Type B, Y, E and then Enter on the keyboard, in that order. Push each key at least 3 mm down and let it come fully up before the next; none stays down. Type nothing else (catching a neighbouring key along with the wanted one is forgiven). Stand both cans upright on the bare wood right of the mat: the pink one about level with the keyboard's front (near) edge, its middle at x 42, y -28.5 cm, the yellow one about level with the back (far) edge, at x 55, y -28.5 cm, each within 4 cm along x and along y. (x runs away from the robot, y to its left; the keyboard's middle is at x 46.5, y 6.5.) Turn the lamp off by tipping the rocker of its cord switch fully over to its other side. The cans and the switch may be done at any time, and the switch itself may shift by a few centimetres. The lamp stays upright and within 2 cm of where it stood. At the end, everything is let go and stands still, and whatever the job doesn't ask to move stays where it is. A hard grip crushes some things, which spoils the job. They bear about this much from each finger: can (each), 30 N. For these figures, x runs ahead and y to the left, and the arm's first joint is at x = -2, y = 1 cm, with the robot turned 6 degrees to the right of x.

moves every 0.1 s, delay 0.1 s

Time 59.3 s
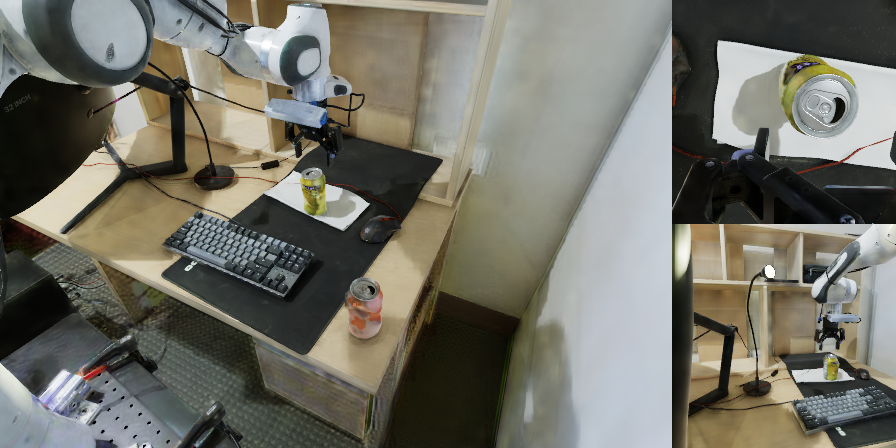C539 R485622456500600500412500548089e427521357

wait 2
R499503499
R498505498
R498507496
R498508496
R498508497
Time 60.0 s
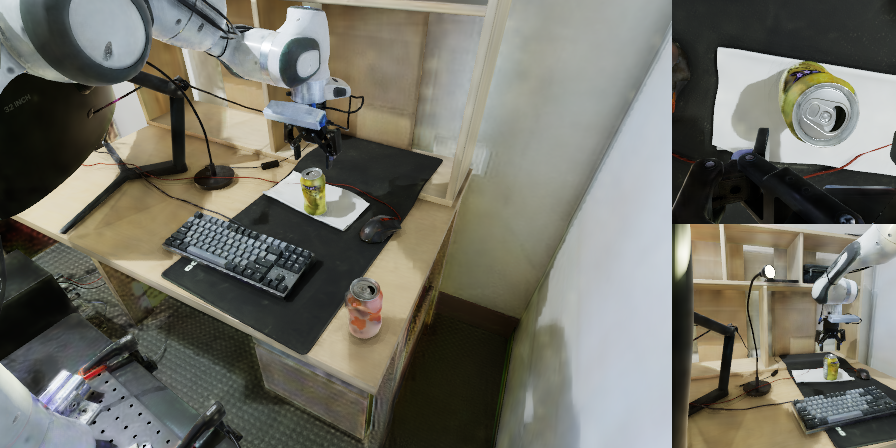C539 R484624455499600499412500548089e427521356

R499508498
R499508498
R499507499
R500508501
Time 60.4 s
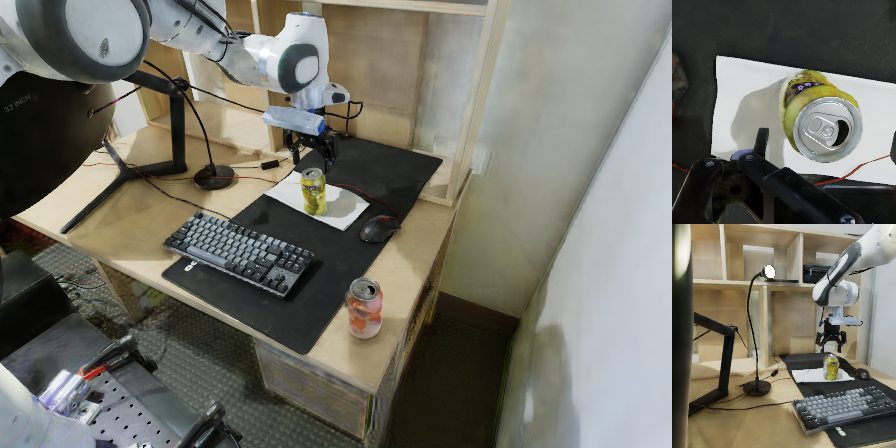C539 R483627453499600498412500548089e426520356

R500508502
R501509503
R501510504
R502511505
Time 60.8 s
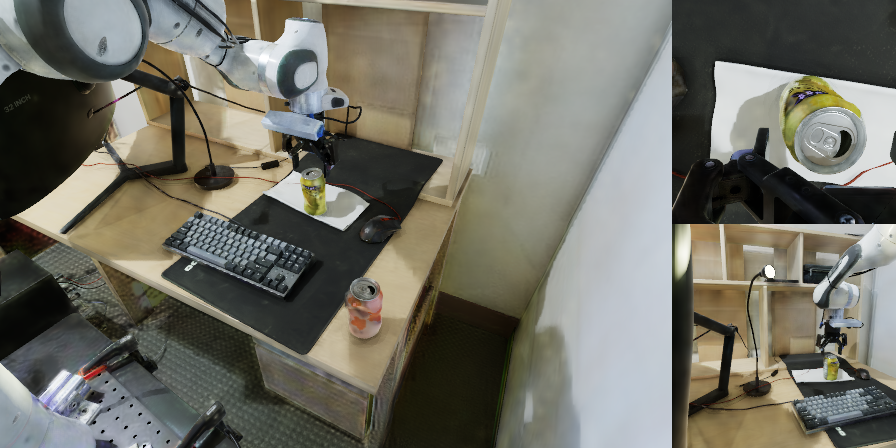C539 R483629452499600498412500548089e426520356

R502512506
R502513507
R503514507
R503513508
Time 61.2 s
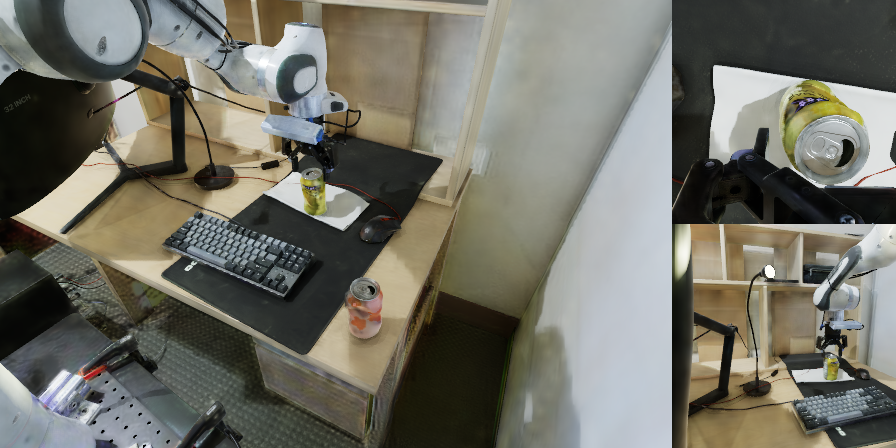C539 R483631451499600498412500548089e426520356

R504511509
R504509509
R504507510
R504507510
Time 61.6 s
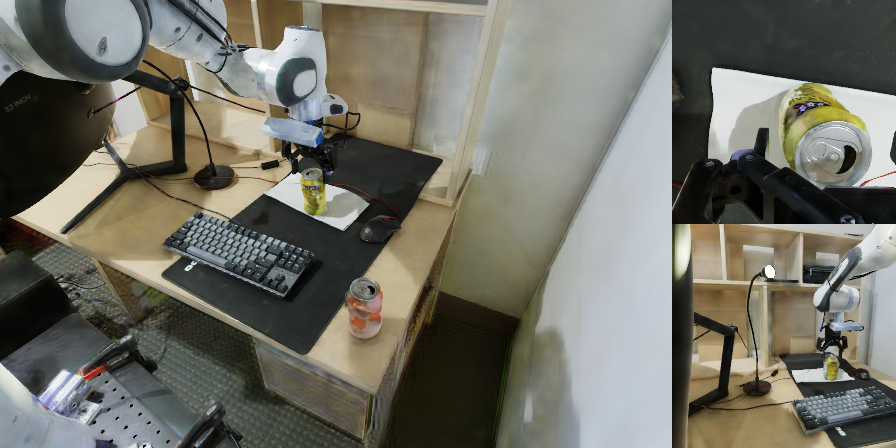C539 R482632451499600498412500548089e426521356

R504507510
R504507508
R503505507
R502502506
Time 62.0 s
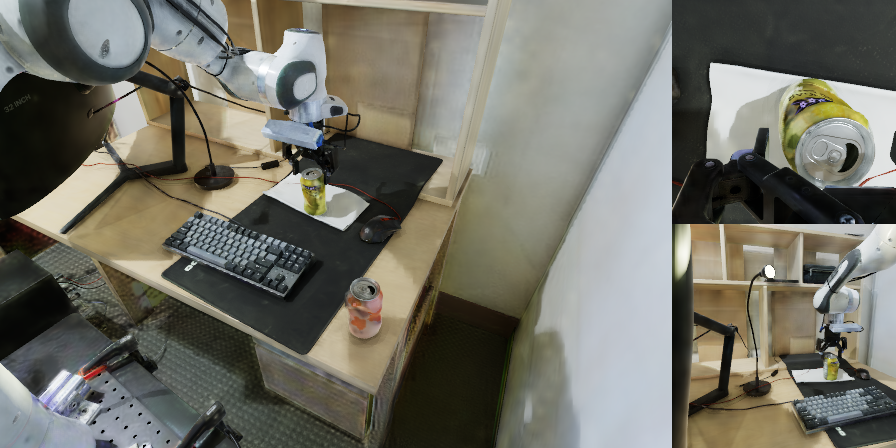C539 R483633452500600500412501548089e427521357

R502500505
R501498503
R500499502
hold
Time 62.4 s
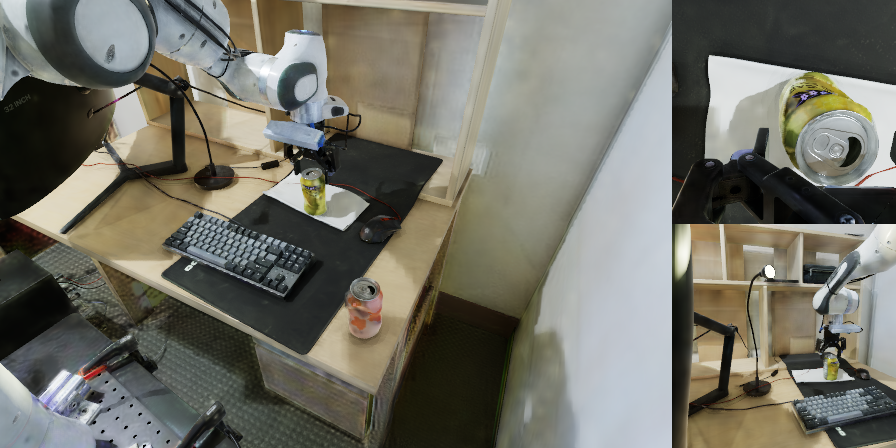C539 R484633454501600500412501548089e427522357

hold
R499500498
R499500498
R499499498
R499499498
R499499498
R499499498
R499499498
R499499498
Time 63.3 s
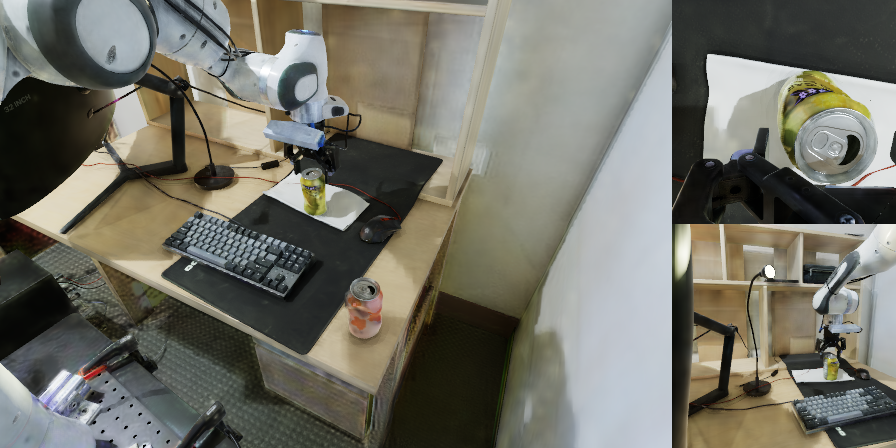C539 R484634454500600500412500548089e427522357

hold
hold
hold
R500499500499500500477
R500499500499500500477
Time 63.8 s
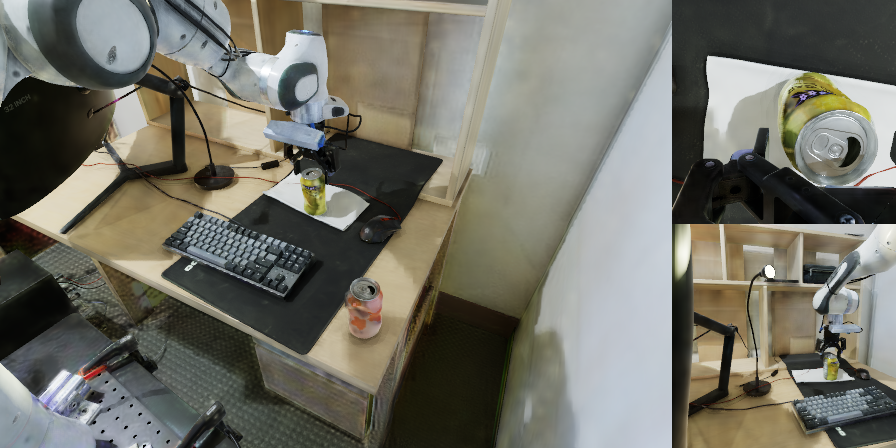C539 R484634454500600500412500548086e427522357

R500499500500500500479
R500500500500500500489
hold
hold
